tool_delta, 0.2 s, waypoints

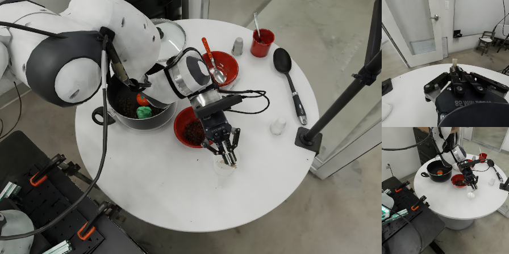R 113 758 272, 38 34 -86, -92 4 -39, 11. Camera 871, -1 89 45, 100 1 0

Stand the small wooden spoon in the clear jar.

R500501500499500500522
